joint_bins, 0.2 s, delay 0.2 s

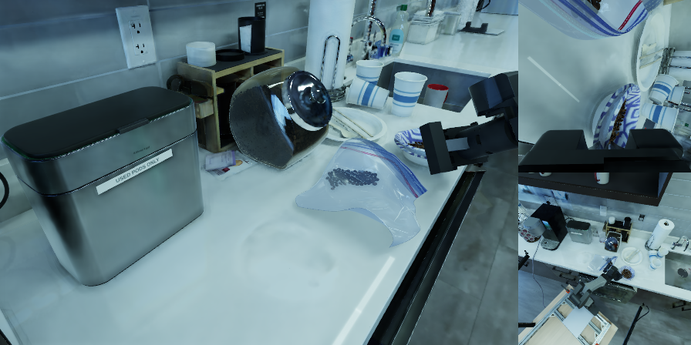R joints -5 79 40 -2 6 -85, 367 -93 47, 73 -17 -66, 65 -14 75, 15. Camera 13 565 395, 74 -39 -54, -46 -89 0

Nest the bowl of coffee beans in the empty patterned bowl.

130 118 126 119 130 130 68
